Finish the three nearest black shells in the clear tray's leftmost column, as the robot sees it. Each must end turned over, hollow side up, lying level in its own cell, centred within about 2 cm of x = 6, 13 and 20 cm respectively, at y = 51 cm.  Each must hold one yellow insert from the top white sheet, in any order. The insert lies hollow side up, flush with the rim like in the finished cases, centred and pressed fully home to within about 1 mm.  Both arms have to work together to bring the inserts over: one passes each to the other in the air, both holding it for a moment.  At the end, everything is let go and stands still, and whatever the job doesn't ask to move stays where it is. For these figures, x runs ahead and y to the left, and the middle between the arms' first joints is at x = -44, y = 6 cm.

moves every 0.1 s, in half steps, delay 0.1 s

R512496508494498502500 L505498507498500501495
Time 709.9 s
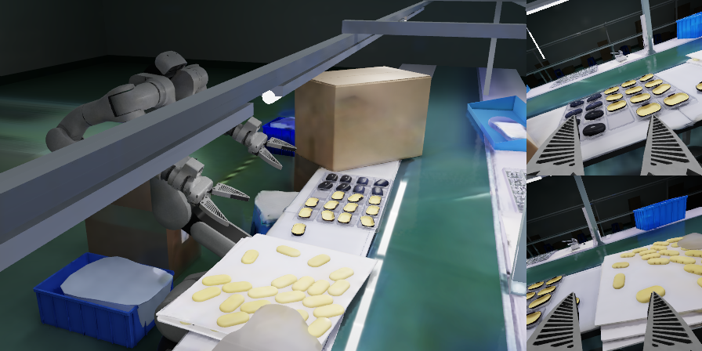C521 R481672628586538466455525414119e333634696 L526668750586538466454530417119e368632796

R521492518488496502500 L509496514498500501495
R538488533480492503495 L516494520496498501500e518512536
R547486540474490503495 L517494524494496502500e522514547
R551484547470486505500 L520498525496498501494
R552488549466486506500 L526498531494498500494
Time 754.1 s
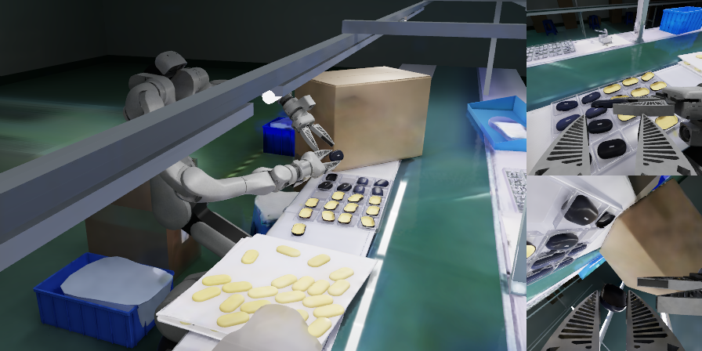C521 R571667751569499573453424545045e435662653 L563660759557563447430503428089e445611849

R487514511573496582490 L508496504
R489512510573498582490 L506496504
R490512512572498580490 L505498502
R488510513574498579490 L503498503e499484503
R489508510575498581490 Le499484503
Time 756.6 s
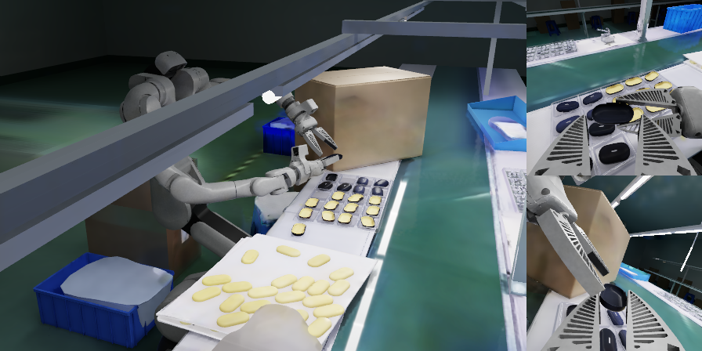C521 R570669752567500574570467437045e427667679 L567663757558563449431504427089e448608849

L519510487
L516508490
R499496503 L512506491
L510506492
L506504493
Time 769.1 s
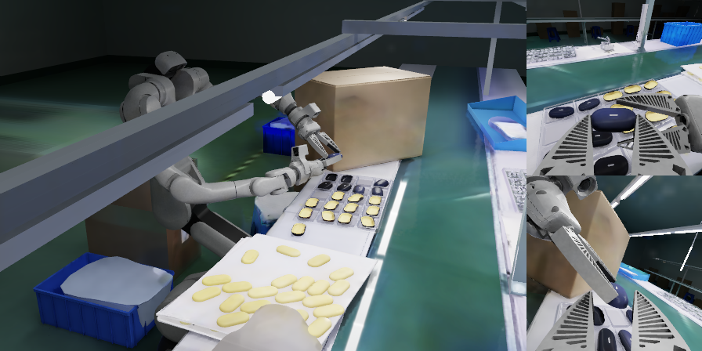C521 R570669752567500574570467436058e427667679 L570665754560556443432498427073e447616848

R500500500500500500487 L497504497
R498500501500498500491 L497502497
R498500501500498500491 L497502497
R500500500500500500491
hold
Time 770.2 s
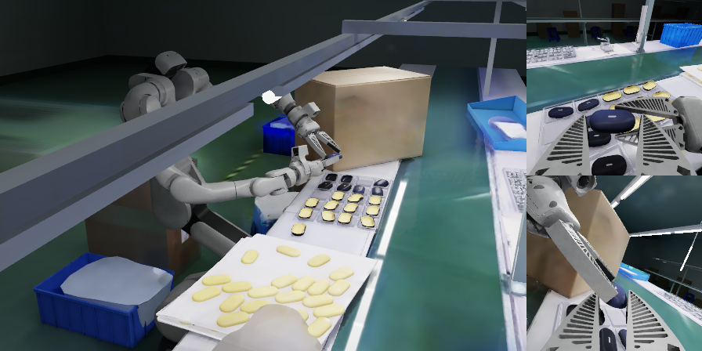C521 R570669752567500574570467436046e427667679 L569663755560556442432498427089e446616848

R500500500476500475490 L482492515511498502500
R501498497476500475490 L487492516513498500500
R503498497482500479490 L490492512509500501500
R503498497489500487490 L493498509
R503498497485500482490 L495498508504500500500
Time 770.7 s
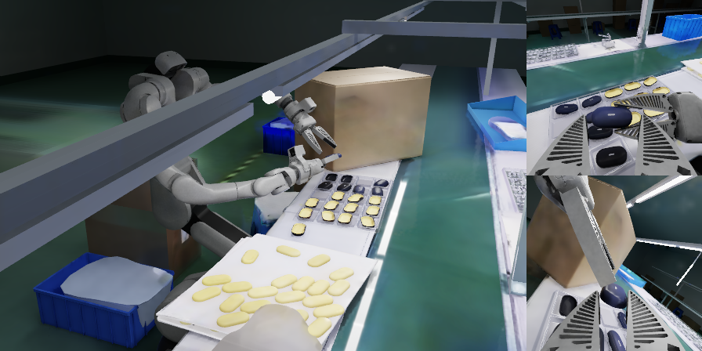C521 R570669752567501574563446444046e429667675 L565660757560560447432502426089e445614849

R501498497475500473490 L495496508504498500500
R501498497474500469490 L495496508507498502500
R502496495474500469490 L495494508506500500500e501478504
R503498497474500469490 L496492508506500500500e498476505
R503496497478500476490 L494500507
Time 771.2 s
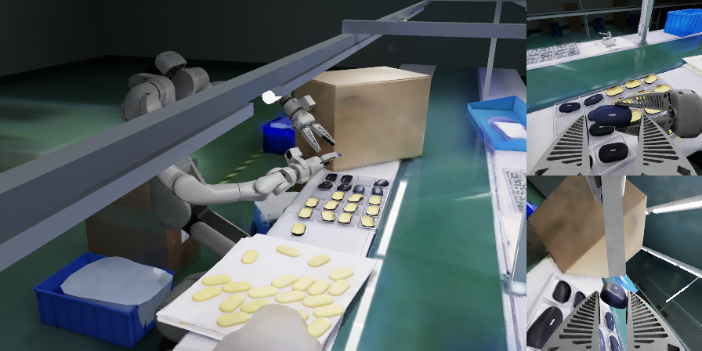C521 R570669752567501574547422459046e431666670 L564659758560562449433504426089e445612849

R501496497460500455490 L498500507
R501496497435500428490 L500502504
R500492496427500418490 L500502504
R504488492427500418490 L500502504e497484503
R507490489427500418490 Le497482503
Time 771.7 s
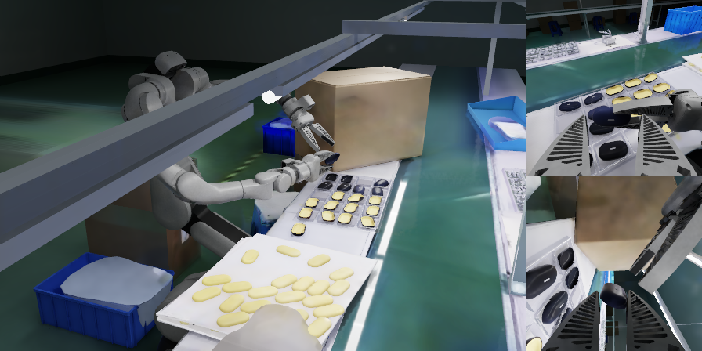C521 R569670753567502574496400506046e433665662 L563659759559563450433505426089e445611849

R508488488429500417490
R507486489429502417490 L503498503
R507484491429502417490 L503496501
R505484492429500417490 L503496501
R505484492429500417490
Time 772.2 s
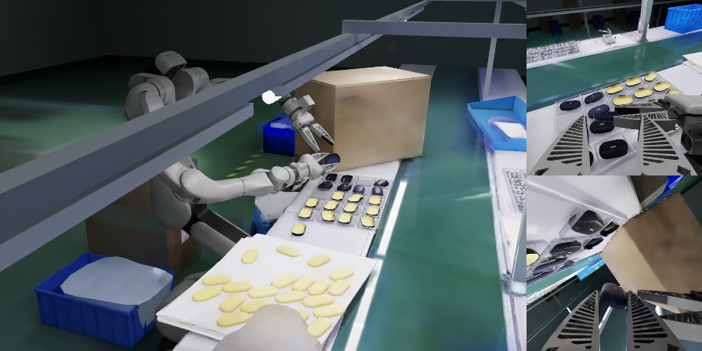C521 R569671753568502573436454561045e434662652 L563659759559563450433505426089e445609850

R505486492434500426490
R507488491442500434490
R508490493459500453490
R506492493474500469490 Le499488503
R503496497487500483490 Le499488503
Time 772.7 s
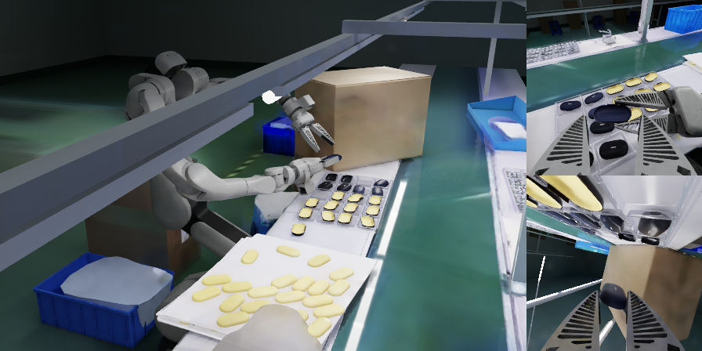C521 R569669753568500573430528565045e438658646 L563659759559563450433505426089e445608850

R501496497 L498506501
hold
hold
hold
hold
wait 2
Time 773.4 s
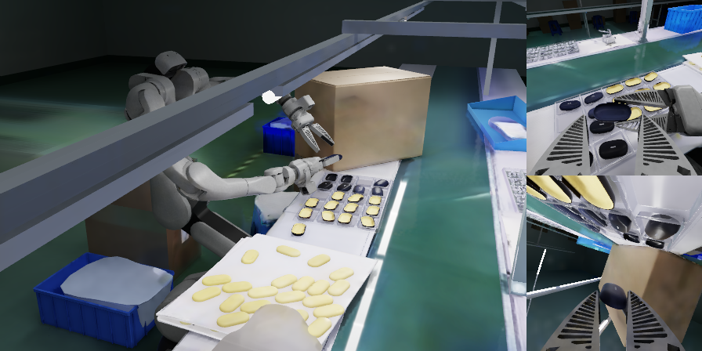C521 R569669752568500573431533564045e438658646 L563659759559563450433505426089e446607850

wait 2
L510508492
L519518487
L524522483
L528518483501502497500
L525514487
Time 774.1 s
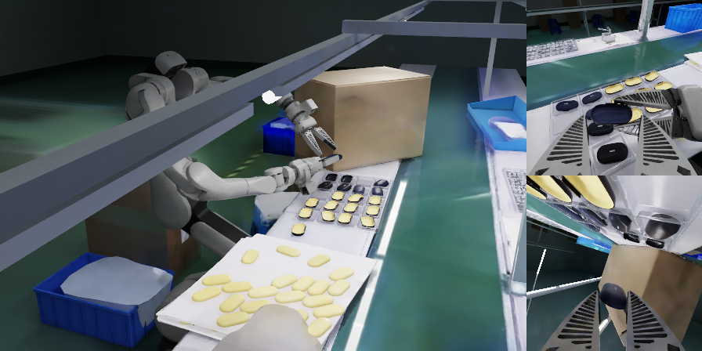C521 R569669752568500573431533564045e438658646 L567664756559563450432505427089e449606849

L519512487
L516512490
R495494508 L515510494
R498496505 L511508496
L509504497e508514497
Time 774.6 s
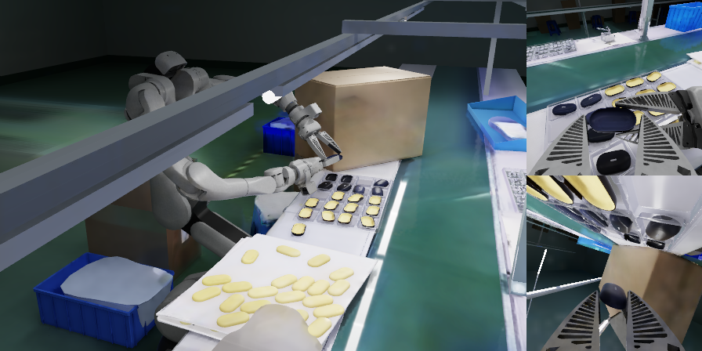C521 R570669752568500573431533565045e438658646 L570666753559563449432505427089e453604848

L508504497e507518495
L508502499
L508504497
L508506497
L506502498500500500483
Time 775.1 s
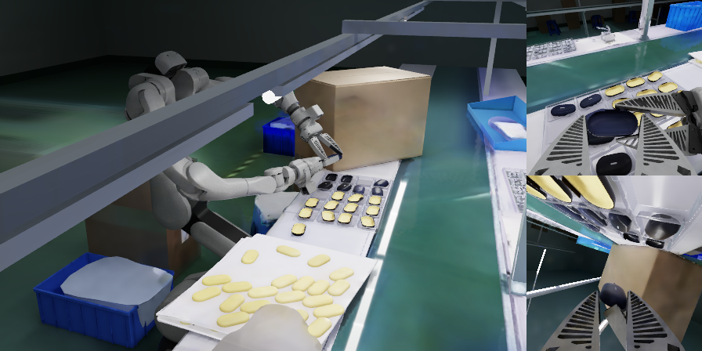C521 R569669752568500573431533564045e438658646 L572668752559563449432505427089e455606847

L504500499500500500483
L502500499500500500490e499514498
L500500500500500500490e499514498
L500498500499500498490
hold
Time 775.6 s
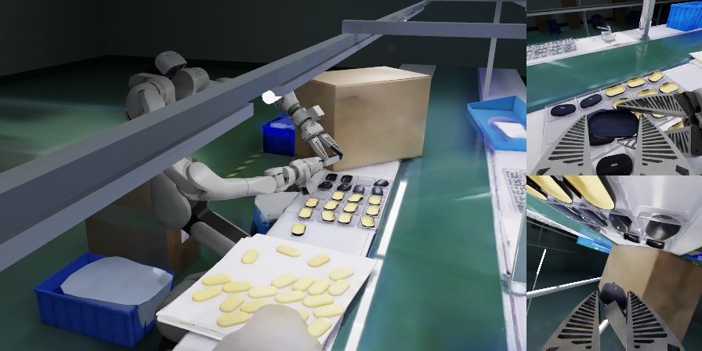C521 R570669752568500573431533564045e438658646 L572668752559563449432505427084e456607847

hold
hold
hold
R500500500500500500523 L500500500
R500500500500500500523 L501500502
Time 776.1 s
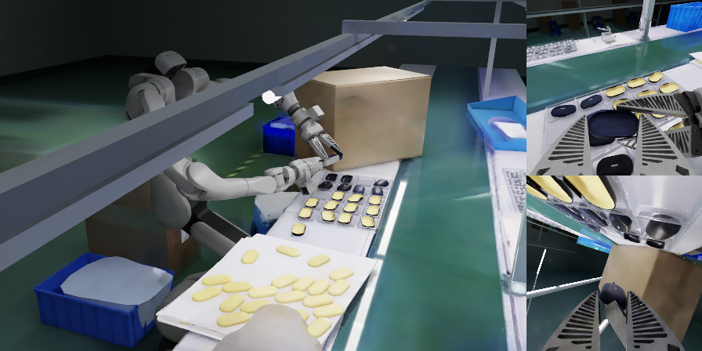C521 R570669752568500573431533564049e438658645 L573668752559562449432505427084e455608847

R490498484500500500515 L507498508
R481494466 L514498516
R479496444509500514500 L530494529
R479500431518500525500 L538490535
R479504427521502528500 L551492539500496500490e519500493
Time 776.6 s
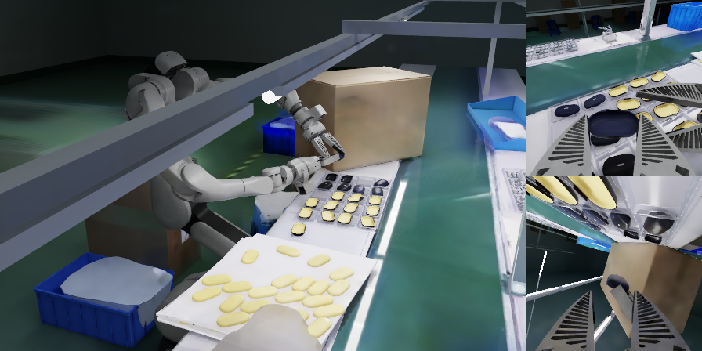C521 R566666745568499574429526565067e435657640 L576668756559563449432505427084e456607847

R480506428522502530500 L556494541500494500490e523502492
R480510435521502533500 L561494539500488500490
R483510438521500533500 L563502537498484501490
R483512442521500533500 L562506528496482500490
R485512442520502531500 L562510528497478499490e529520487
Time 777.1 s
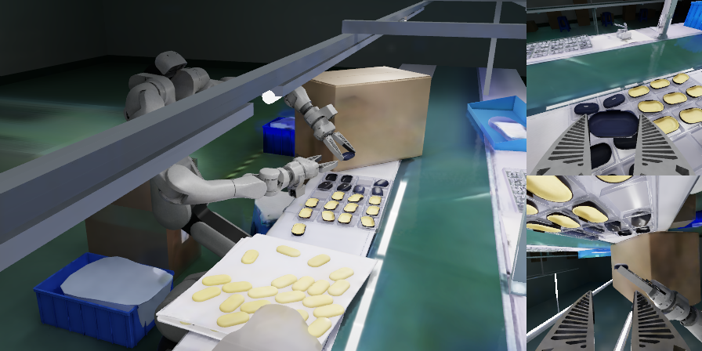C521 R562664728568502573427491568067e427655629 L589670765562564455439504421084e462606845

R484512444520502531500 L561512522497478499490e532532484
R486512445521502533500 L562504513496478500490
R486512450521502533500 L558514513496476500490
R486512450521502533500 L556520513495476498490e528546479
R486512452521504533500 L547528506493480498490e521558477
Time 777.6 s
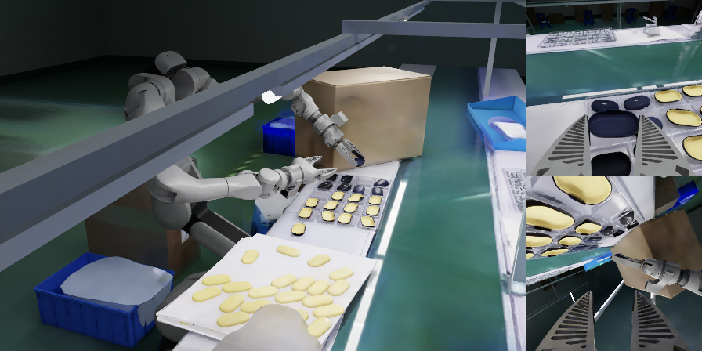C521 R560663715568506573436458564067e422651622 L602679771569565468455503411084e470612840

R486512452521504533500 L540538504496482500490
R486514452521504533500 L525548506497486499490
R488514451521506533500 L517550505497490497490
R489514453521506533500 L507550506
R489516453521506533500 L500546506
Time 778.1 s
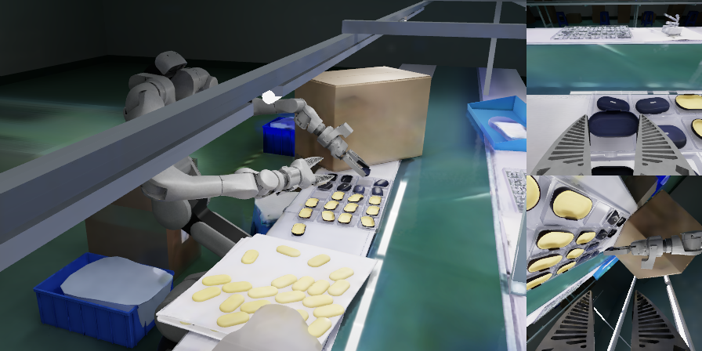C521 R557662702569510572456426552067e418647616 L609692772573563475467501406084e474623836

R490516450520506531494 L498534505
R491516452520506531494 L497526503
R489516453521508533500 L499514503498500501514
R489514453521508533500 L499508503498500501507
R493514470511504519500e491502499 L500504504
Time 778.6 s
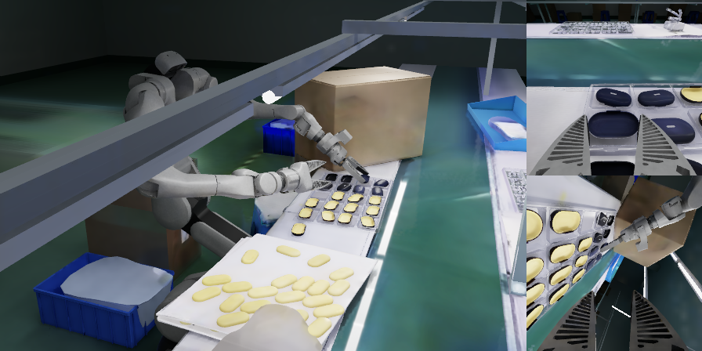C521 R555663692570514570480410538061e415644613 L609697772573563474466500406089e473625835

R495514474508504516500e492504501 L501504504
R490516478514504520500 L501502504
R490514474514504520500
R493514481507504512500
R494512485503502509500 L501498502
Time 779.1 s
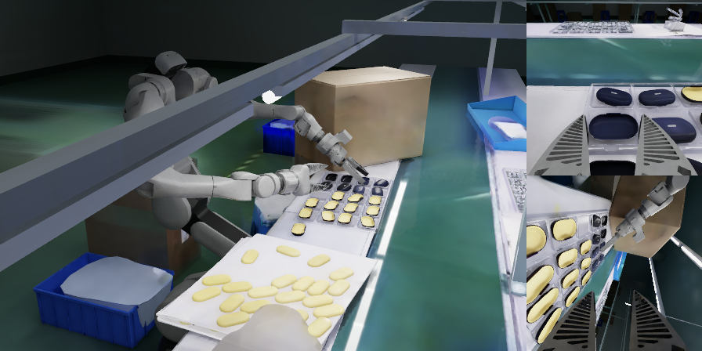C521 R554664685570516569496404527061e414643612 L609697773573563474467500406090e473625835

R494510485506502511500 L501496502
R496508484506504511500 L500494500
R497506486505504509500 L498496501
R496508489505502509500 L497496499
R496510489503502509500 L495498498
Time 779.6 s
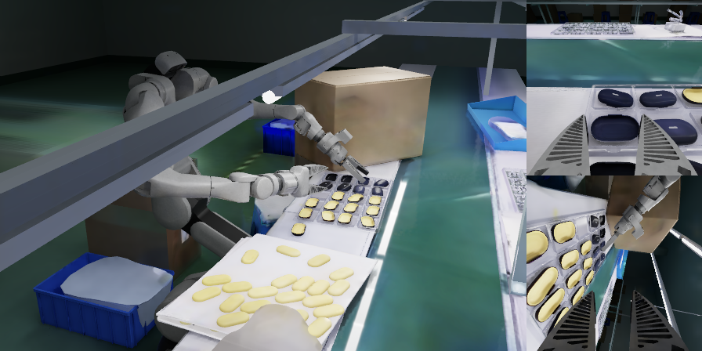C521 R554664682571517569503402522061e413642611 L609696773573563474467500406090e473625835

R496508489503502509500 L495498498
R497506491502500506500 L495498498
R498504494 L497500497
R499504498
hold
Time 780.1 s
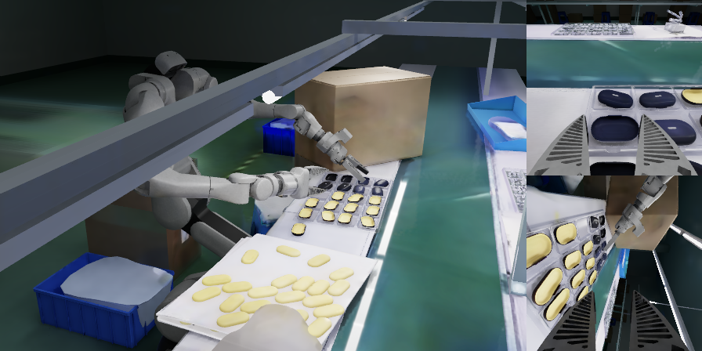C521 R554665680570519568507402519061e412642611 L609695773574563474467500406090e473625836

hold
hold
R496502482511504513500 L496490500
R493504464520508527500 L493482498
R492510454522510530500 L490478502
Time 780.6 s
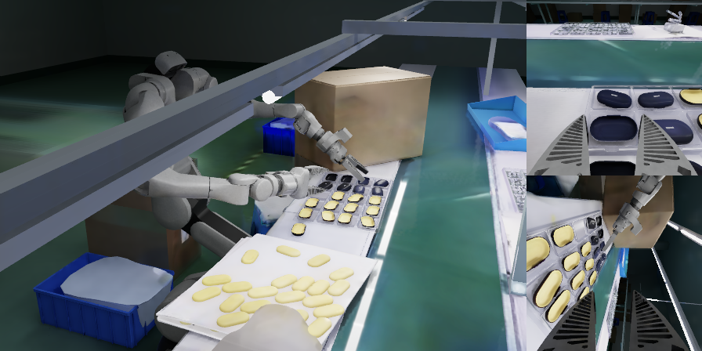C521 R553665677570520568517402511061e412641610 L608693773573563474467500406090e472624836

R492508454521510528500 L484478502
R490510455521512528500 L479478501
R492510454521512528500 L475478501503502501500
R493516452522512530500 L473480501
R492518450522512530500 L471480502
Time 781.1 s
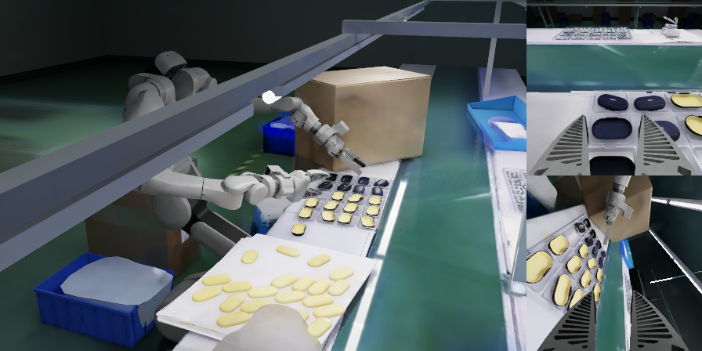C521 R551665666571523566542410487061e408637607 L604686773573563474466500406090e469622839

R494514449521514528493 L471484502
R494514449521514528493 L473488501500502500500
R492516450522514530500 L477490500
R491518448522514530500 L478494498
R491516446521514528500e485498499 L483492500
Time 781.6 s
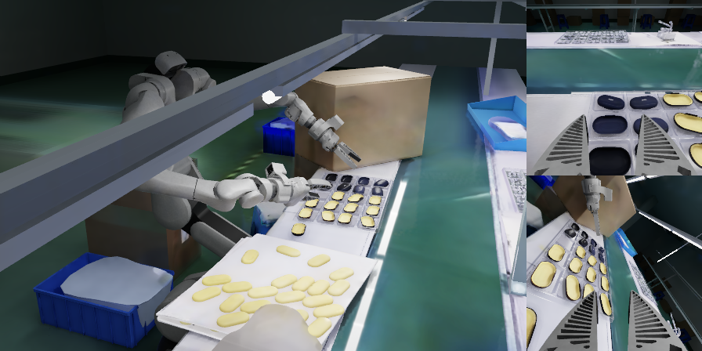C521 R549666655572527564560429463053e405635605 L599680773574562474466501406090e465620841

R491516446521514528500e487500499 L485492501
R488526449524516532500 L491498499
R489524447524516530500 L496504500
R490518444521516528500
R491518441521516528500
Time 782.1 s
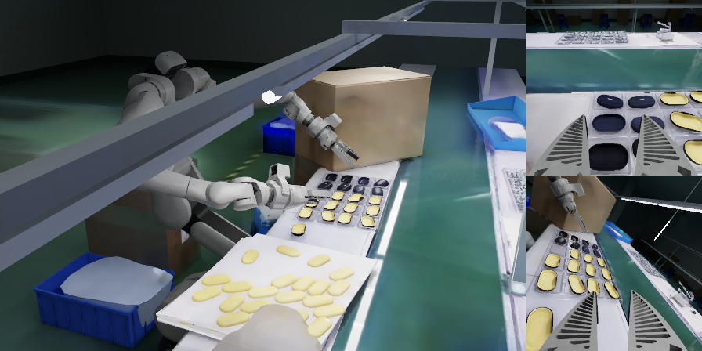C521 R548668643573531561567452444053e402633605 L597679773573563474466501406090e464620842

R491518440523516528500
R492514437523516528500e498502501
R490514433523516528500e501504502
R486530439524518530500
R487530435520518527500
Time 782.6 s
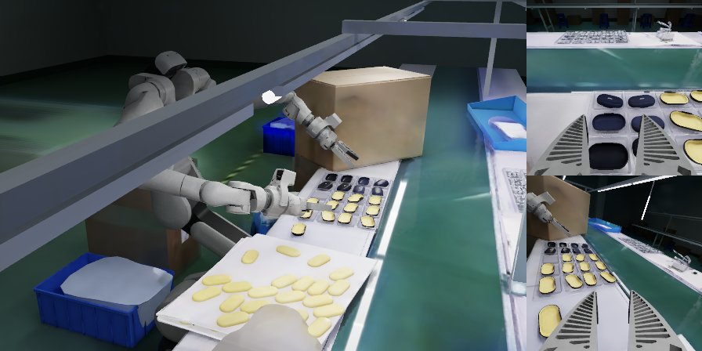C521 R546670628573536558566482427053e402631604 L597679773573563474466501406090e464620842

R488522428517516524500
R493512447512510515500
R494512449505506507500e519514506
R492520439500502504500e525518510
R488536438498502507500
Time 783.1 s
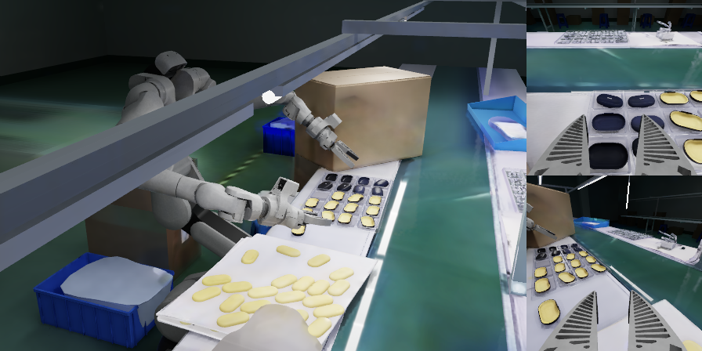C521 R544674612574540555560498420053e405632604 L597680773573563473466500406090e464620842

R492526439
R494522444498502501500
R498522454
R498514471
R499516481
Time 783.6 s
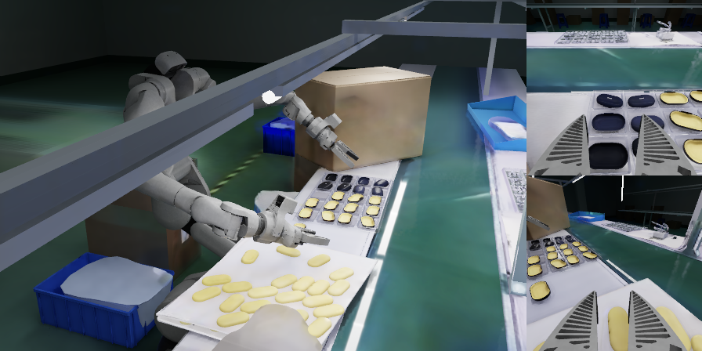C521 R542681597574542553559499419053e413635606 L597680773573563473466500406090e464620842

R497524486
R497524491
R497518492
R497516492
R498512494
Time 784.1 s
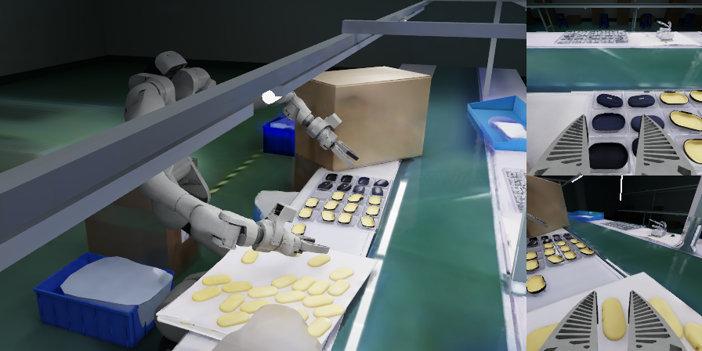C521 R541685594574542553559499419053e418636608 L597680773573563473466500406090e464620842

R497510497
R497510497
R497512497
R499512498
R497510499
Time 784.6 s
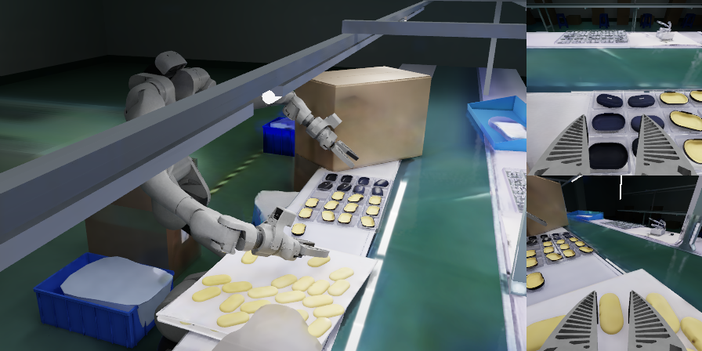C521 R541688592574542553559499419053e420637609 L597680773573563473466500406090e464620842

R498506501e498492494
R499504503e495492493
R505488490
R502494495
hold
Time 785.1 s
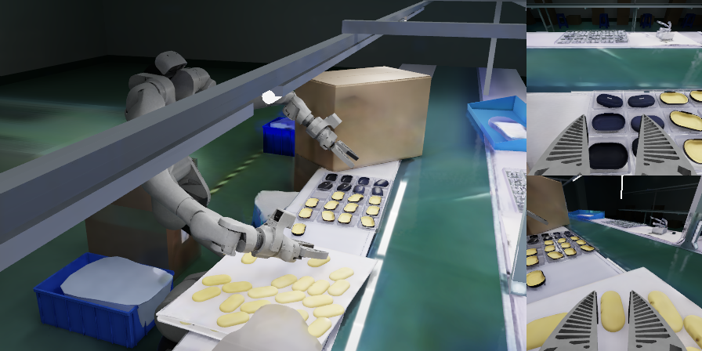C521 R541688593574542553559499419053e421636609 L597680773573563473466500406090e464620842

R497506499
R497504499
hold
hold
hold
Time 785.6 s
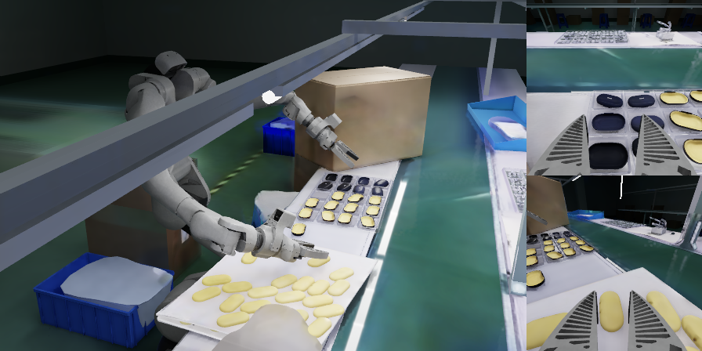C521 R540688593573542553559499419053e421637609 L597680773573563473466500406090e464620842

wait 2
R503510508501502502500 L496494495
R505522513 L491488488
R499534513 L484482480499502498500
R499534509 L482480475499504496500
R500526504 L473488467498508494500
R498518507e499504503 L470488464497510492500
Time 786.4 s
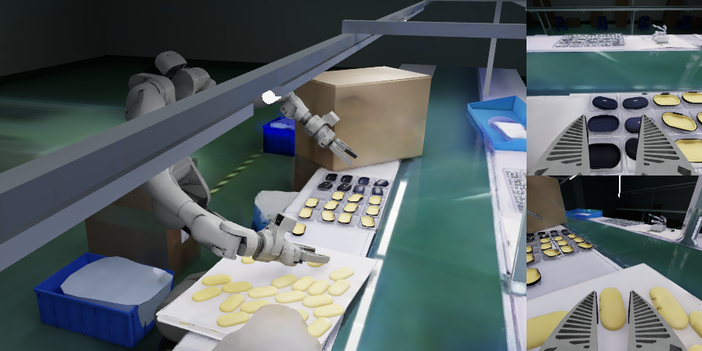C521 R541693594574543552558500418053e421638610 L594676769574561472464501407090e462621842

R500508504500500500472e495500498 L470488464497510491500
R501500497498500501472 L472486464496512489500
R499502498500500500490 L469488462495512487500
R498504501500500500491 L470488464495512487500
R498504501500500500491 L469490462495514487500
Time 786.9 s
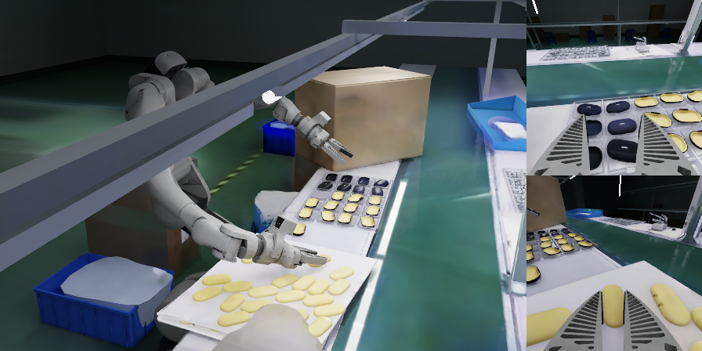C521 R541695595574542552558500419035e421638610 L586672759576552461453502412090e453624844

R498502501500500500491 L470488464495514487500
R497492503 L469488462493514486500
R498480507 L469486462493516486500
R496466518 L470486464491516486500
R497458531 L470484466491516486500
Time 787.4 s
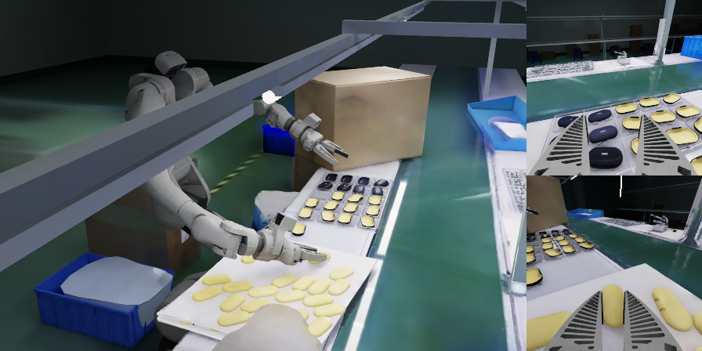C521 R542692596574542552558499419035e418637609 L579669751576541449443504418090e445626845

R489460547510504503490 L470486464490516484500
R488462554518506502490 L470488464490516484500
R487486535512504504490 L483492483495508491500
R490488536517506505490 L485492482495508491500
R495470551527510505490 L478486470491514486500
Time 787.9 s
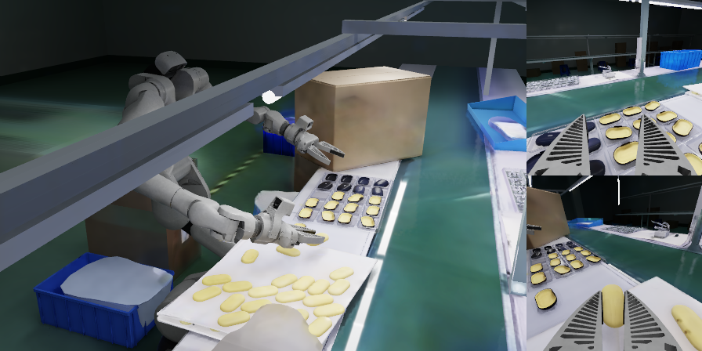C521 R541681608576536554554509417035e403632604 L571665742572528437433506426090e440629845

R489474562533510509490 L475482467488516485500
R487478562536510510490 L476480468488516485500
R488480560538510510490 L475478467487516483500
R488480560538508510490 L477474468487516483500
R490482559538506511490e476510509 L479474467486516484500
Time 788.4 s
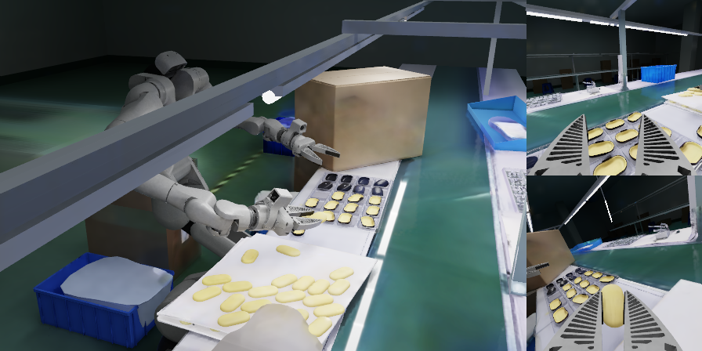C521 R540673622579525556546537419035e395629603 L564662733565514425424507436090e438633843

R491482557538506511490e478516510 L479476467486516484500
R485498563539506513490 L477476468486514484500
R488494560539504513490 L477474468486514486500
R491484557538502511490 L477476468486516486500
R492482554540502511490 L477476468484516487500
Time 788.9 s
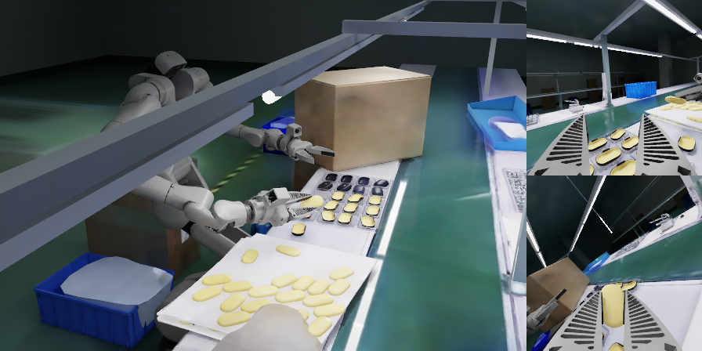C521 R539667636580512558537566435035e391632605 L557658724553497415416509447090e441640839

R493482556540502511490e487532517 L477476468484514487500
R495482555538502511490e489536521 L477474468484514487500
R489496562541500513490 L476474468484514487500
R488492560541498513490 L477474468485514488500
R493480556540496511490 L477474468483514489500
